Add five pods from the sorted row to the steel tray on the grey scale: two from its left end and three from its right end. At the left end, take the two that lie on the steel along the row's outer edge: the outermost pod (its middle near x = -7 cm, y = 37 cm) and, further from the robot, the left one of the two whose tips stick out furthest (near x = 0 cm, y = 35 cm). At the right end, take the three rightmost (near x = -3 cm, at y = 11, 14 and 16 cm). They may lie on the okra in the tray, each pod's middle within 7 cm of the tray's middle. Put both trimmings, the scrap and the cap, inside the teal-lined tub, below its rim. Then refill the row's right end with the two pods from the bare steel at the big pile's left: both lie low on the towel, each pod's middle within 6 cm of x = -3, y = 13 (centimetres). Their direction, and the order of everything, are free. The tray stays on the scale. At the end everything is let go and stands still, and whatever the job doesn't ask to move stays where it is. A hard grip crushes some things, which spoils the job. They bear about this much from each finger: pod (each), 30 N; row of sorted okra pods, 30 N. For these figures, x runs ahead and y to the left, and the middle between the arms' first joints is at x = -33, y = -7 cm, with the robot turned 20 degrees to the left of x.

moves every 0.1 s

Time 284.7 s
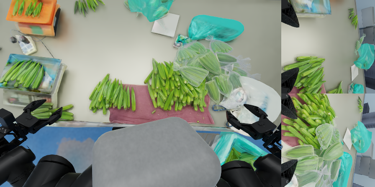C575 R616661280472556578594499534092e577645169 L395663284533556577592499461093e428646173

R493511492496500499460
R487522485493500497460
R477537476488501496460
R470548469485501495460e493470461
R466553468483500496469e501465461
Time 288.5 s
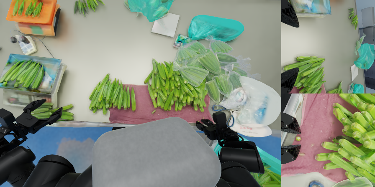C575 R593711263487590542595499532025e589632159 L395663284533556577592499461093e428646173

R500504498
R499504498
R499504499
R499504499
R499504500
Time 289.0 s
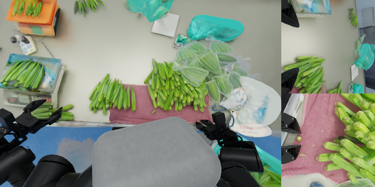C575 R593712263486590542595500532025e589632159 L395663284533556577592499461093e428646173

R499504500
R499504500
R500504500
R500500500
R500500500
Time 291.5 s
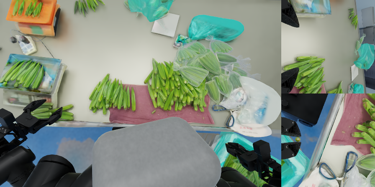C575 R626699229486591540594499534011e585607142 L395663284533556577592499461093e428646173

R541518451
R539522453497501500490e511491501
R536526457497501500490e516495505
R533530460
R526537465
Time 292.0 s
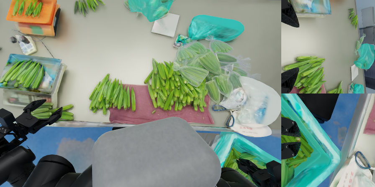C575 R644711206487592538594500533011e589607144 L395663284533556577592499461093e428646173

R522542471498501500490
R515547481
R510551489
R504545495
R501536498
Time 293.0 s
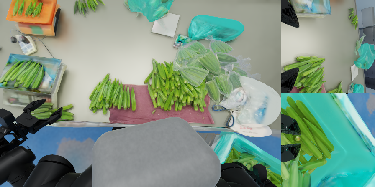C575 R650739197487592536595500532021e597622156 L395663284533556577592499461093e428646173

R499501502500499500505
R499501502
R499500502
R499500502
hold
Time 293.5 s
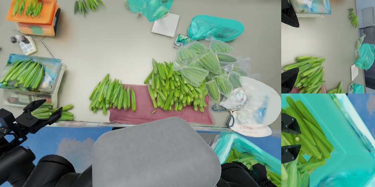C575 R650739198487593536595500533023e597622156 L395663284533556577592499461093e428646173

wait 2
R500490501
R500480501
R498460502500495499500
R495447504500491499500
R489443512500486499500
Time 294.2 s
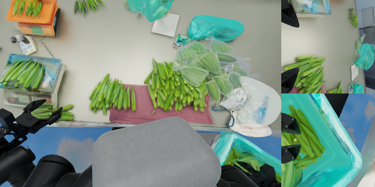C575 R648722201484592535591500542023e596612149 L395663284533556577592499461093e428646173

R483445516499483498500
R475452525499481498500
R469459530499480499500
R462465536500479499500
R460469538500479498500
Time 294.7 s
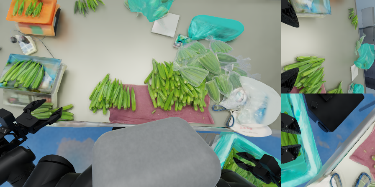C575 R633701217476593527571498570023e597599145 L395663284533556577592499461093e428646173

R456474540499479498500
R455477543499479499500e514499508
R451480543500479499500e517504512
R450482544501480499500
R445486540500479500500
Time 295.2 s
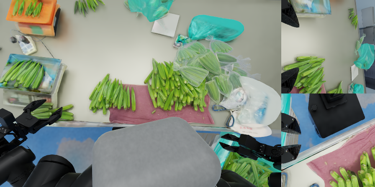C575 R609691239470594515541498591023e607598152 L395663284533556577592499461093e428646173

R444488539500478499500
R441491536500479499500
R439494533500479500500
R437497530500478500500
R437499529500478499500
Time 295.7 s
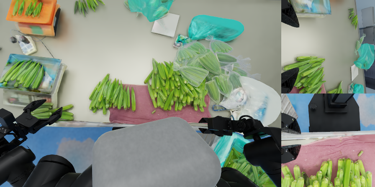C575 R580688257469595504505498600023e625599180 L395663284533556577592499461093e428646173

R436501527500478499500e533496597
R436502525500478499500e524447640
R438504525500479499500
R439508525499477496500e456415666
R435514525499475496500e432450643
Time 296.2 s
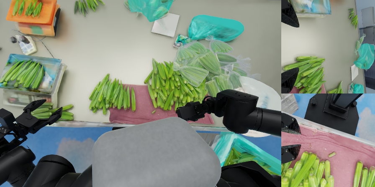C575 R550690271471595493470498595023e629578239 L395663284533556577592499461093e428646173

R429519524500474497500e422484612
R437527515499477498500e431512575
R449532510499480499500
R469528505499485499500
R484522502499489499500
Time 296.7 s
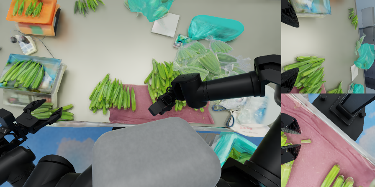C575 R525703278478596483438500578023e600579274 L395663284533556577592499461093e428646173

R495512501500494499500
R499504500
hold
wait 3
R499506499
R497511499
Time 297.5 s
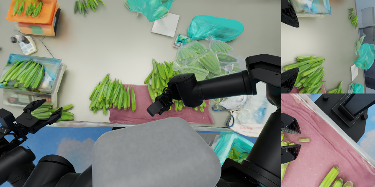C575 R524706278479596482435500576023e597582276 L395663284533556577592499461093e428646173

R495515498
R495516498
R496513498
R497510499
R498506500
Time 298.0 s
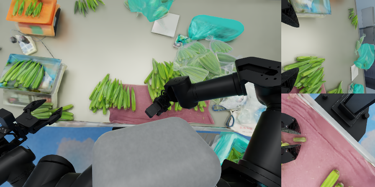C575 R522712277479596482435500576023e594587278 L395663284533556577592499461093e428646173

R498504500
R499502501500500501476
R499501501500500501476
R500501501500501500485
R500501500500501500491
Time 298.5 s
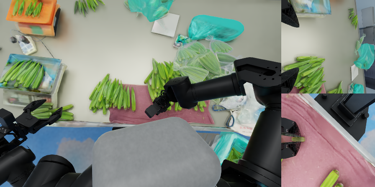C575 R522713277479596482435500576009e594587278 L395663284533556577592499461093e428646173

R500500500500501500491
R500500500500500500491
R501493500
R501485500
R512470497500505500491
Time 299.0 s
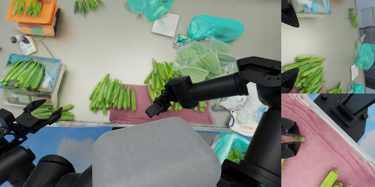C575 R523709276479596482436501577009e597585275 L395663284533556577592499461093e428646173

R522460494501509501491
R536460489501512502491
R546465484500515502491
R554473480500517501491
R557479479501517501491
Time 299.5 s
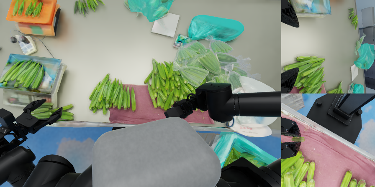C575 R546693269474596489458499591009e621577250 L395663284533556577592499461093e428646173

R559485477500517502491e562527385
R559488476500518503491e539598323
R557492476500519504491
R569494474501522503491e467575334
R585498468500526500491e451539360
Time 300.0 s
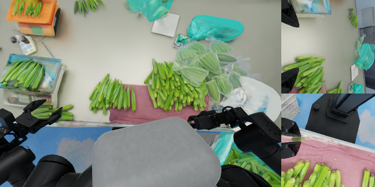C575 R573688257466594497482497598009e630602188 L395663284533556577592499461093e428646173

R590502464499526498491e450509396
R576504468499522499491
R565505471500519500491
R563509467500519500491
R561511465500519501491
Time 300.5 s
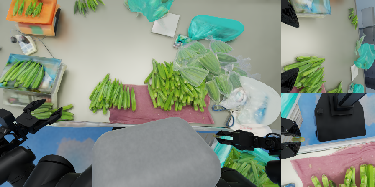C575 R608691239467594508519498598009e610602156 L395663284533556577592499461093e428646173

R559514463500519501491
R558516462500518501491
R553521461500518501491
R550525462500519500491
R545530464500518501491
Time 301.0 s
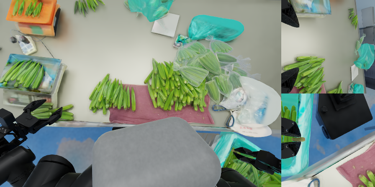C575 R635702219470594519549498587009e604604152 L395663284533556577592499461093e428646173

R541534466500518502491
R536540471500518502491e500526512
R532543475501517501491e502530516
R522549483501515501491
R514554487500514501491
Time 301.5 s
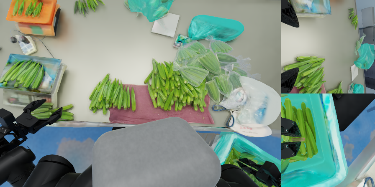C575 R651724204475593527572499569009e605616159 L395663284533556577592499461093e428646173

R506548495500510501491
R503540498500506501491
R502526503501503501491
R500516503
R500507503501500500515
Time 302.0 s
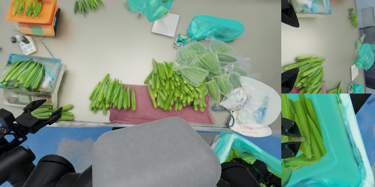C575 R653739202476593529578500563010e608626169 L395663284533556577592499461093e428646173

R500503503501500500515
R500501502500500500512
R500500503500500500505
R500500503
hold
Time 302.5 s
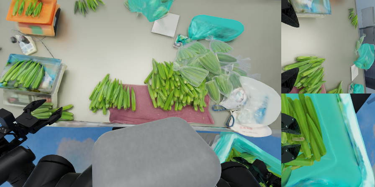C575 R653739203476593529578500563023e608626169 L395663284533556577592499461093e428646173

hold
hold
hold
R500489501 L512505508500496499460
R500478500 L524509516500493498460
R499458502 L544513528501489497460
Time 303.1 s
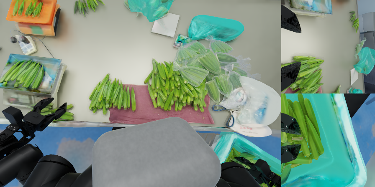C575 R652733204476593529578501563023e606622164 L400667288525556579595499470063e433647173

R496443504 L554517535501485497460e524498491
R495432507 L566518536501487495471e512494487
R494430508 L567523531499487495481
R496442508 L571521523495489495491
R497456506 L572520514491491495500
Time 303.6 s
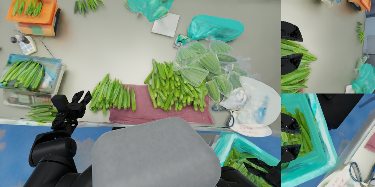C575 R649703208475592529578501563023e600607150 L428678302504559581600494499027e442648173

R499477502 L572515509490492495500
R501492500 L571516504489493496500
L567517495486495498500
L569520487482496498500e508515539
L565521480482499500500e503512532
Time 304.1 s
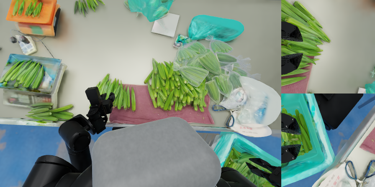C575 R649699209476593529578500563023e599604148 L457686300498575567599491513027e445655185

L565523472481501501500e503509526
L554524463485507505500e494503509
L542524459489512507500
L526519466493511506500
L515513474496508505500e479496494
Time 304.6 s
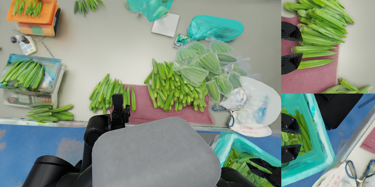C575 R649699208476593529578500563023e599604148 L476696284497586552600502503027e443655188

L507507486498504503500e480498498
L502504494
hold
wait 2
L503506499500500506500
L505513497499499513500
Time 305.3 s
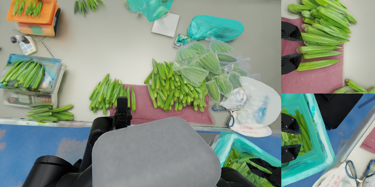C575 R649699208476593529578500563023e599604148 L476699281489586551599512502027e440655189

L508515498499500513500
L507515502499501511500e509504513
L502513505499500508500
L500511506499500505500
L499507505
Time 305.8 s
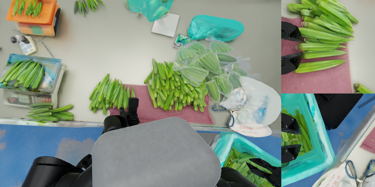C575 R649699208476593529578500563023e599604148 L477706282476584549596527501027e443657193

L499504504
L500502503501500500488
L499501502501500500488
L500500500500500500491
L500500500500500500493e505500499
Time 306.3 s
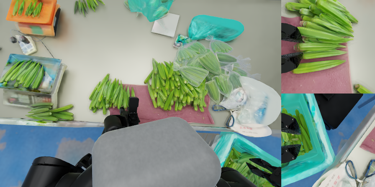C575 R649699208476593529578500563023e599604148 L477707283476583550596527501022e443657194

L500500500500500500493
L500500500500500500493
hold
L501495501500500498490
L502491501500501495490
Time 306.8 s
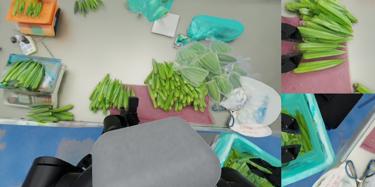C575 R649699208476593529578500563023e599604148 L478706283478584550597525501022e443657194

L501481508502501492490
L499474515504502491490
L488467525507503491490
L477464530509504492490e468501518
L459465531509504496490e452498521
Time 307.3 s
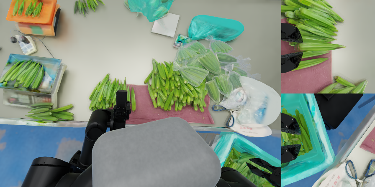C575 R649699208476593529578500563023e599604148 L474691292496582558600508495022e435656197

L449468529508505499490
L441471527507505501490
L436473526507504502490e433476509
L431475523507504503490e426465501
L429477519506505504490
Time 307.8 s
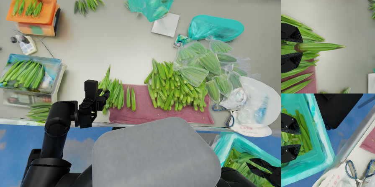C575 R649699208476593529578500563023e599604148 L447678305505575566598507484022e406646202

L427480515504504505490
L426481513504503505490e453453482
L426484511503503505490e460451477
L426487507502503506490
L426489505501502505490
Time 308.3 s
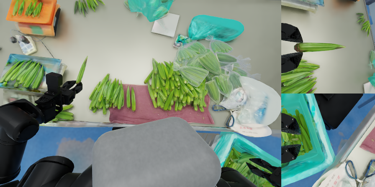C575 R649699208476593529578500563023e599604148 L412669312507571570596514476022e386625193

L427491502501502505490
L426492500500502505490
L427496497499502504490
L425496498500501505490
L425498496499501505490
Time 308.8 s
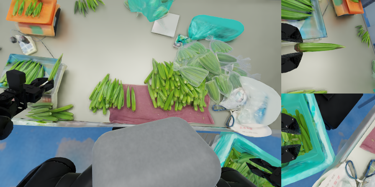C575 R649699208476593529578500563023e599604148 L377665314506570571594521471022e381611187

L427499497499501504490
L426500498499501504490e493492509
L427502499499501504490e492494515
L428503501499501504490
L432507502499501504490
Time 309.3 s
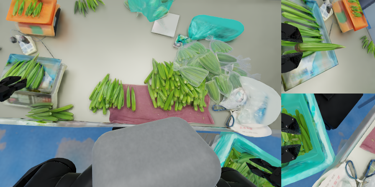C575 R649699208476593529578500563023e599604148 L341665316505570571591527467022e376605195

L435510503499500504490
L443517504498500503490
L450520505498501503490
L466523502
L477525498
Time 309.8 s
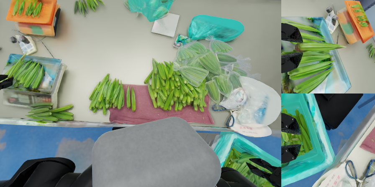C575 R649699208476593529578500563023e599604148 L318673320503570571589530466022e373601213

L489521497
L493516496e503511509
L498508499499500500514e503510503
L500504501501500499507
hold
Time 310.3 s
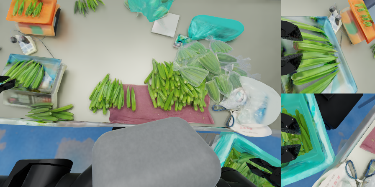C575 R649699208476593529578500563023e599604148 L316677320503571571589531466029e374603218

L501503498
L501503498
L501502498
L500502498
hold
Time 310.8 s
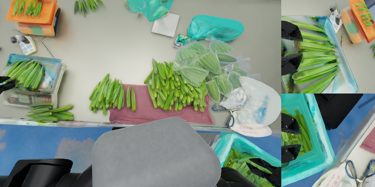C575 R649699208476593529578500563023e599604148 L316678319503571571589531466029e374603217

hold
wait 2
L501494498
L501488495
L513483494499500500500
L514485496
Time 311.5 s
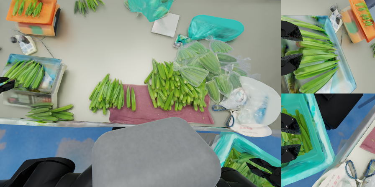C575 R649699208476593529578500563023e599604148 L318674317503572570589530466029e373601211

L523479494501499499500
L540477492501498498500
L555473493501498497500
L564478498501499497500
L567486500501499498500
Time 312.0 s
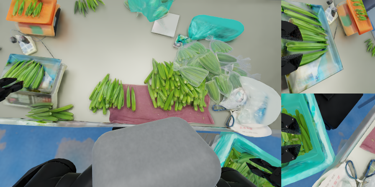C575 R649699208476593529578500563023e599604148 L342666313502572569592526470029e376604193

L570494500501499497500e512516479
L570497501501499497500e511519486
L571499503500499496500
L572502504500500496500
L572503504500500497500
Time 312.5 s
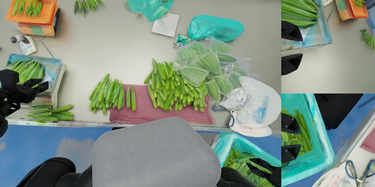C575 R649699208476593529578500563023e599604148 L376666312503572569594521474029e381613188

L572506503500499496500
L572506504500499496500e513535516
L572507503500499496500e517540522
L573506504500499496500
L572508502500498496500
